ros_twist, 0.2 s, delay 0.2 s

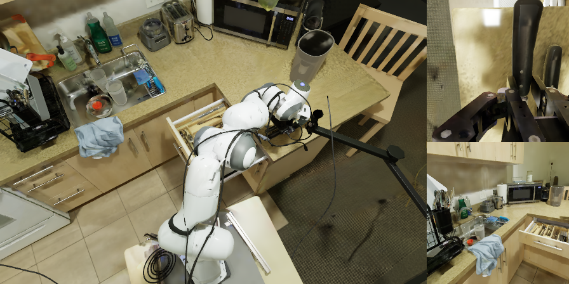R 361 -593 91, -3 5 -100, 99 11 -2, 23. Camera -143 -4 1306, 42 -18 -89, -39 -92 0

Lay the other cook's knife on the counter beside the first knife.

twist: {linear: {x: 0.003, y: -0.024, z: -0.036}, angular: {x: 0.00, y: 0.00, z: 0.00}}
gripper: {position: 0.000}
